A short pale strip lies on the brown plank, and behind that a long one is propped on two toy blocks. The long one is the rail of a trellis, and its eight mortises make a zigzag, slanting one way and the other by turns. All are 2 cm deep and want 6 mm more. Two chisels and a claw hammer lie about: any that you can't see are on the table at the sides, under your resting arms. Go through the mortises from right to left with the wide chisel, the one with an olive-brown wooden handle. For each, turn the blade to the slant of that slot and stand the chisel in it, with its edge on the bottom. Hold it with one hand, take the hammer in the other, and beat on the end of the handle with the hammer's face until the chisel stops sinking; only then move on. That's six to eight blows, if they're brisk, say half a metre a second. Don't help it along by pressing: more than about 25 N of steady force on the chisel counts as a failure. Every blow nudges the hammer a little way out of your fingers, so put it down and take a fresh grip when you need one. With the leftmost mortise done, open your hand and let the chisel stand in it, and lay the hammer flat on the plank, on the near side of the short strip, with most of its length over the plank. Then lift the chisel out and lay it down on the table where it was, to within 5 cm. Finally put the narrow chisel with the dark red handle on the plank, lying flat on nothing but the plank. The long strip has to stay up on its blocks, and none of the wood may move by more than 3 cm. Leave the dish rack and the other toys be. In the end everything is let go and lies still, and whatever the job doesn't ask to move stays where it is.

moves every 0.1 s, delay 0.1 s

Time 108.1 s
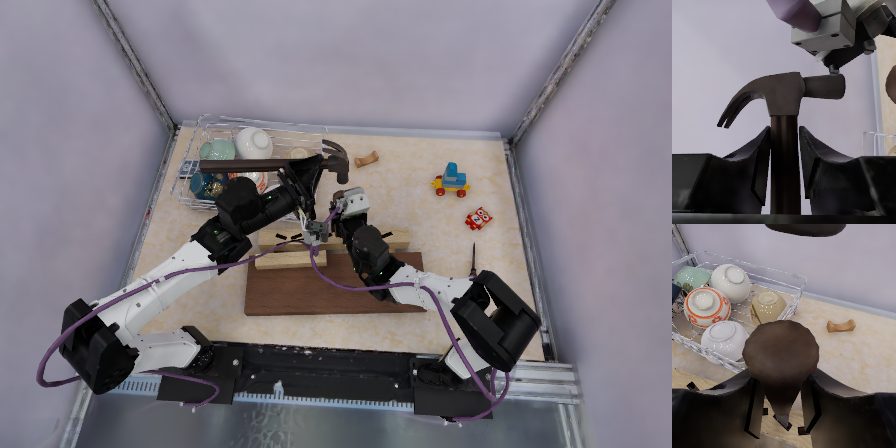C563 R496692369467503594594496533030 L489646365585498553502600501027

R500503500 L499624497492501505490
R501503500 L502580501489501507490
R501503500 L503494502489501508490
R500502500 L501431499497501501490
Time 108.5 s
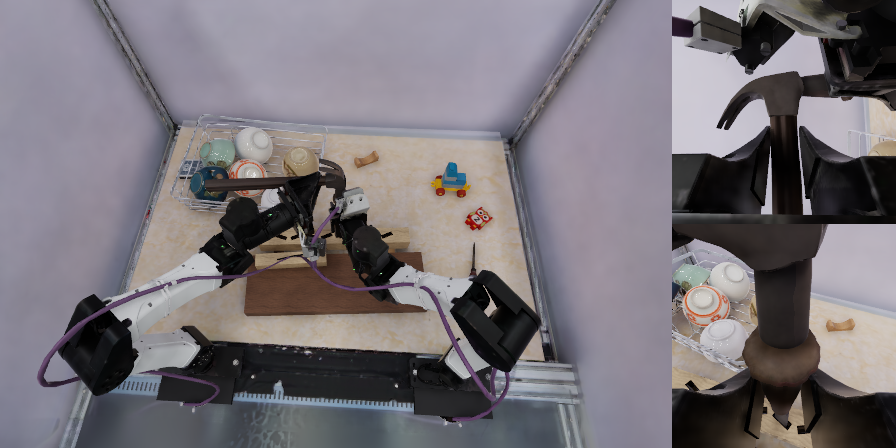C563 R496692369467503594594496533030 L489661364585502553499600498027

L497442495
L495533493
L499624497492501505490
L502579501489501507490
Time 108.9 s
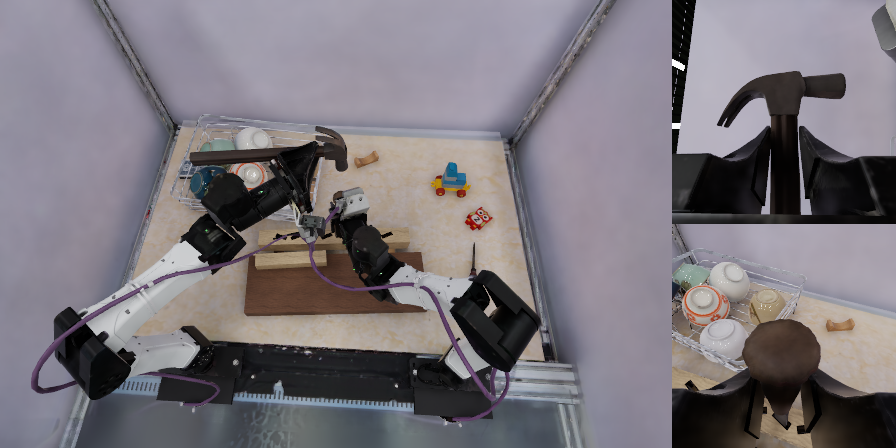C563 R496692369467503594594496533030 L487643363585491553506600507027

L503494502489501508490
L501430499497501501490
L497441495
L496533492
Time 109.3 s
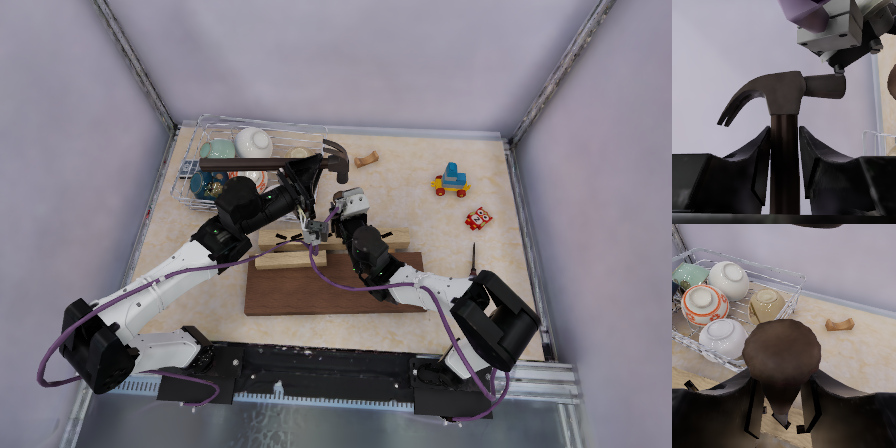C563 R496693369467503594594495533030 L489646365585498553502600502027

L499624496492501505490
L502592501489501507490
L503518503489501508490
L501444500497501502490
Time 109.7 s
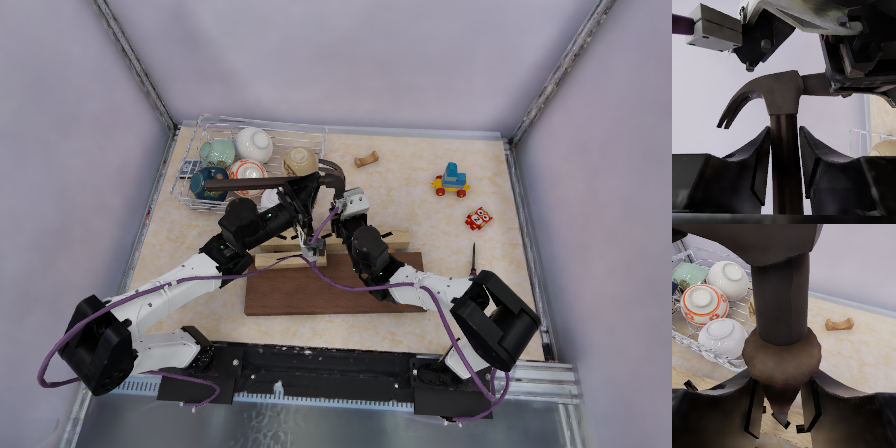C563 R496693369467504594594495533030 L488662365584501554500600499027

L499443496497502501490
R500499500 L497462492
R500498500 L497486492494502503490
R500498500 L500499495492502505490
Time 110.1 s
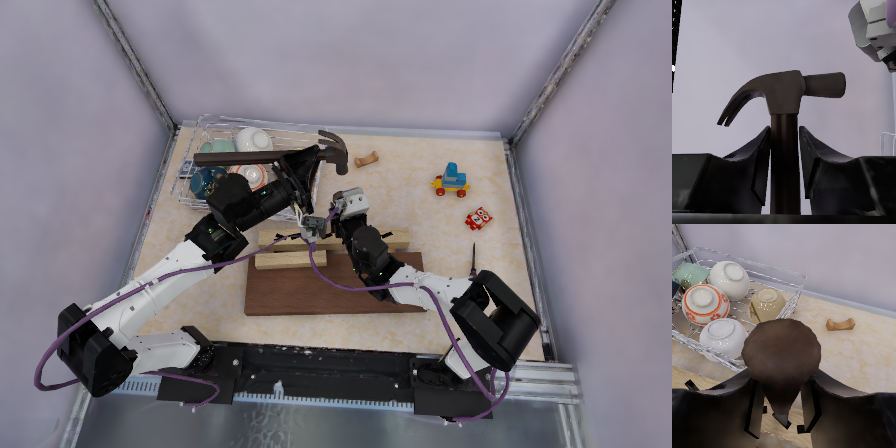C563 R496693369467504594594495533030 L488642365585496553503600503027

R500498500 L500499496493501504490
R500498500 L499496496495501502490
R500498500 L499493496497501501490
R500498500 L499496496
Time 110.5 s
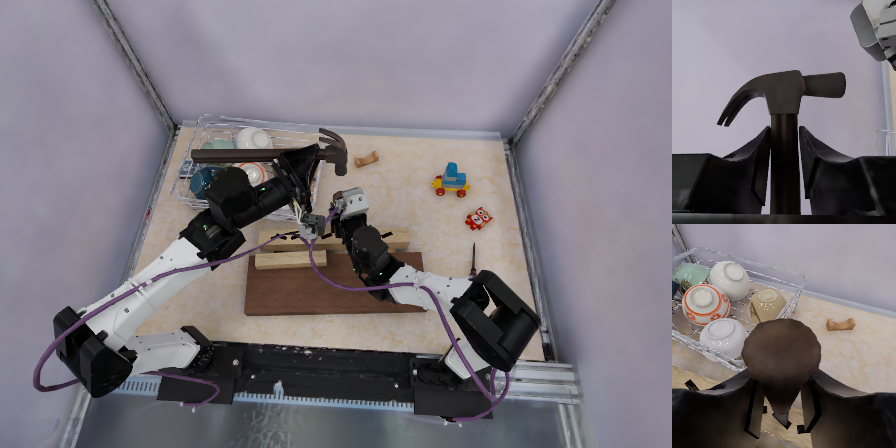C563 R496693369467504594594495533030 L488642365585501553500600499027

R500498500 L500497496
L500498497
L500498497
L500497497
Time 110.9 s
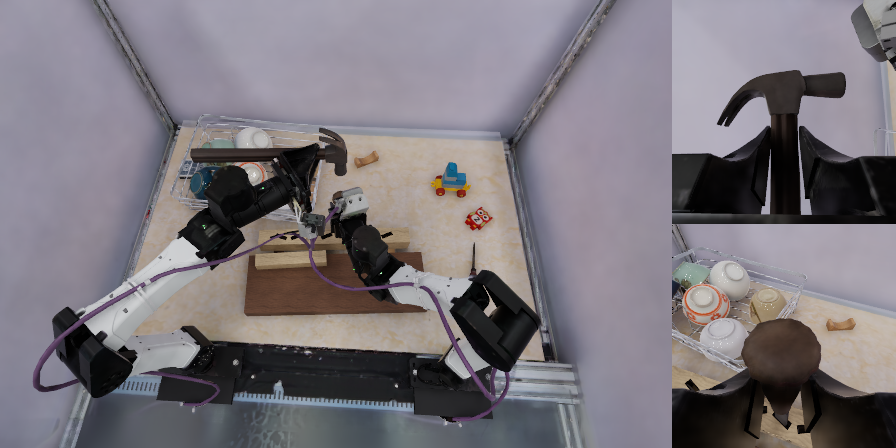C563 R496693369467504594594495533030 L488642364585501553499600499027

R501498500 L500496497
L500496497
L500498497
L500499497
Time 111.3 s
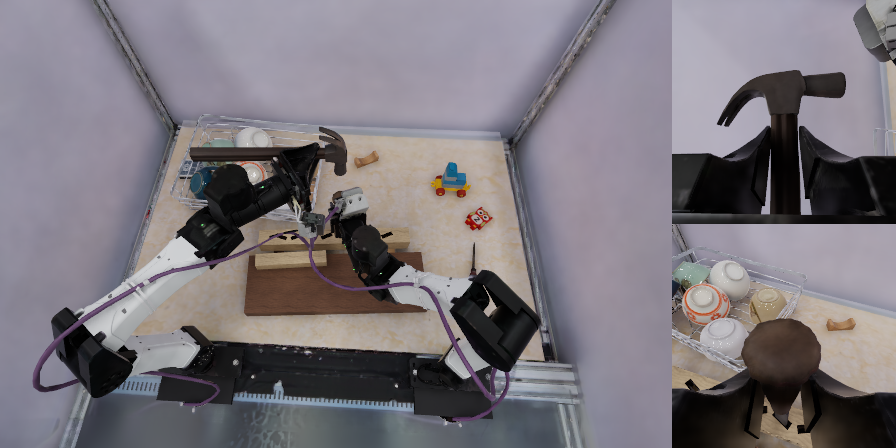C563 R496693369467504594594495533030 L488641364585502553499600498027

L500501497
L500500498
L500499498
L499498498
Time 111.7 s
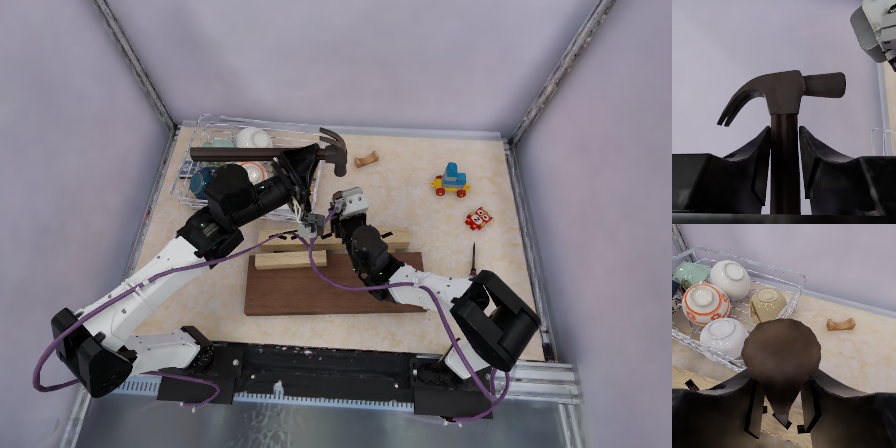C563 R496693369467504594594495533030 L488642364585503553498600497027

L499498498
L499498499
L499498499
hold
hold
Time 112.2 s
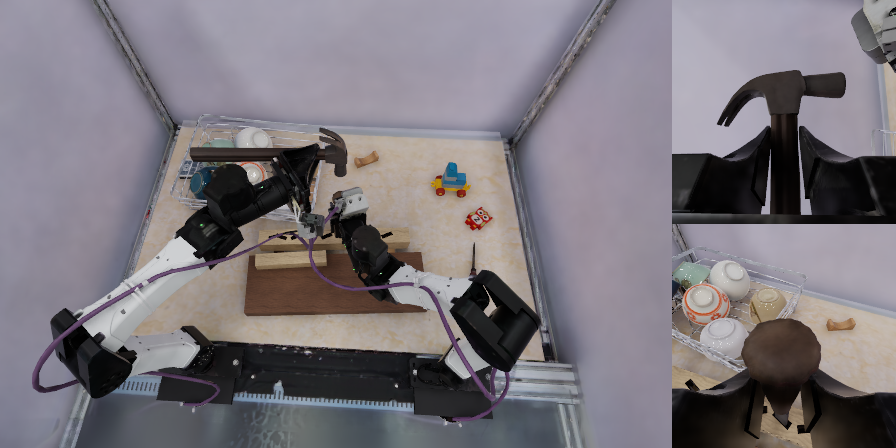C563 R496693369467504594594495533030 L488641364585503552499600497027

hold
hold
hold
L492500497
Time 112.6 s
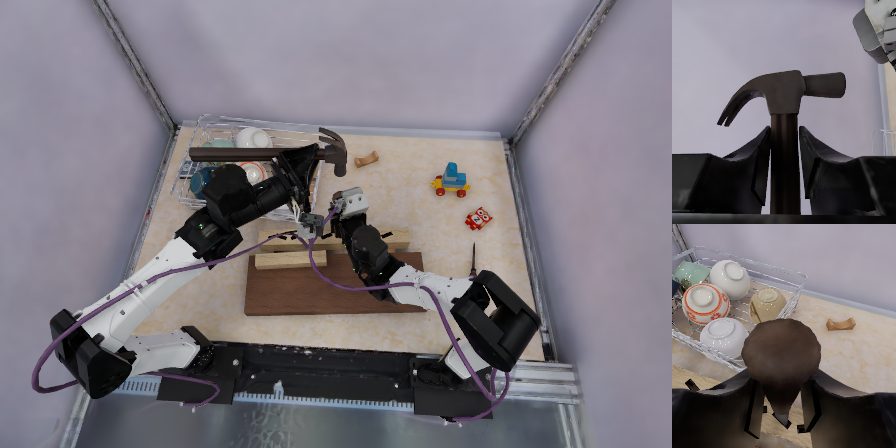C563 R496693369467504594594495533030 L488641364585502552499600497027

L484500494
L463500487
L445504482498499500490
L436520485490495498490
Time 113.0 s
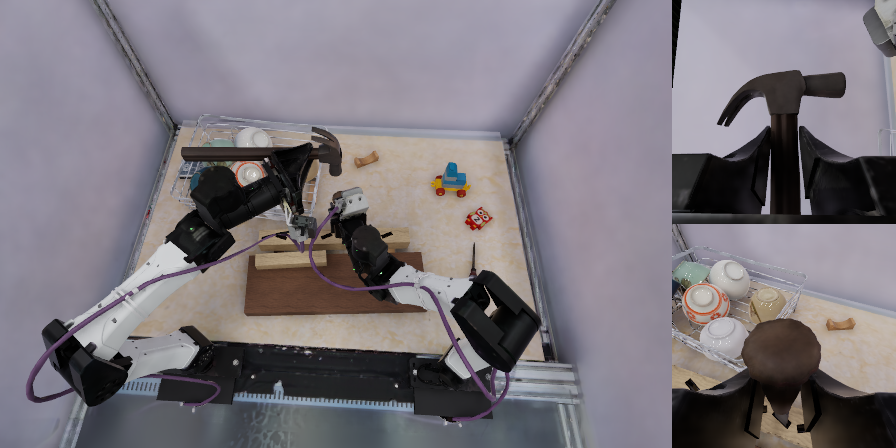C563 R496693369467504594594495533030 L482637361586498552501600501027

L439535488483493496490
R500499501 L453556496473491491490
R501499502499500501490 L462575505464490488490
R501500504497501502490 L465585512457488485490
